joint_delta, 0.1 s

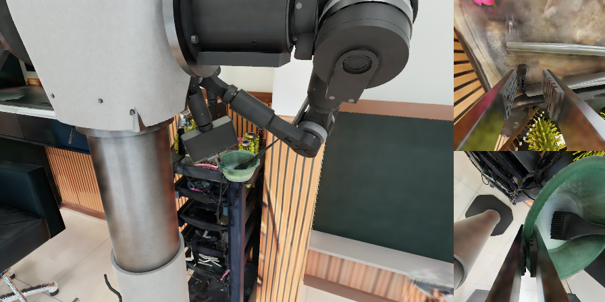R joints -49 98 15 -112 27 133 47, 248 -95 104, 27 -18 -95, 61 -72 32, 4. L joints -140 -101 149 -53 -41 87 50, 620 92 59, -2 -10 -99, -98 20 0, 29. Camera -393 -384 462, 85 35 -40, 38 -92 -1

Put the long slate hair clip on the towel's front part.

R500500500500500500500496 L477493503539493493511501
